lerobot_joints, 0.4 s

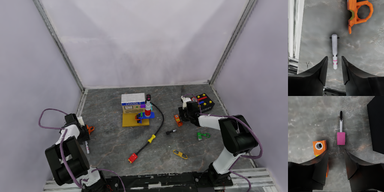R joints 11 99 47 8 3 1, 405 -234 32, 70 10 -71, 14 -99 0, 38. L joints 28 86 49 -33 -1 6, 250 447 45, 28 17 -94, 39 -92 -5, 34. Camera -123 67 893, 65 -2 -76, -5 -100 -2
{"right_j1.pos": 10.8, "right_j2.pos": 99.4, "right_j3.pos": 46.6, "right_j4.pos": 7.5, "right_j5.pos": 3.1, "right_j6.pos": 1.2, "right_grip.pos": 44, "left_j1.pos": 28.2, "left_j2.pos": 86.4, "left_j3.pos": 48.7, "left_j4.pos": -33.5, "left_j5.pos": -1.5, "left_j6.pos": 5.7, "left_grip.pos": 40}

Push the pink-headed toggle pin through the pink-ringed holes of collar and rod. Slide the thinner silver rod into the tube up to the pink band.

{"right_j1.pos": 9.9, "right_j2.pos": 99.0, "right_j3.pos": 45.1, "right_j4.pos": 11.9, "right_j5.pos": 4.6, "right_j6.pos": 0.9, "right_grip.pos": 45, "left_j1.pos": 28.2, "left_j2.pos": 86.4, "left_j3.pos": 48.7, "left_j4.pos": -33.5, "left_j5.pos": -1.5, "left_j6.pos": 5.7, "left_grip.pos": 39}
